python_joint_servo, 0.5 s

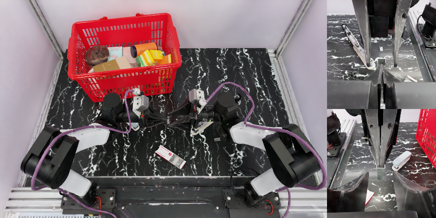R joints 28 87 34 53 -63 1, 243 -6 192, -1 100 0, 100 1 -1, 42. L joints -27 87 33 52 63 0, 244 16 191, 0 -100 -1, -100 0 1, 1. Camera -170 13 957, 51 1 -86, 0 -100 -1
right.servo_j([0.483, 1.523, 0.595, 0.921, -1.099, 0.009])
right.gripper.move(0.042)
left.servo_j([-0.469, 1.514, 0.581, 0.903, 1.106, 0.003])
left.gripper.move(0.001)

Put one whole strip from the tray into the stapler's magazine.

right.servo_j([0.483, 1.523, 0.595, 0.920, -1.099, 0.009])
right.gripper.move(0.032)
left.gripper.move(0.007)
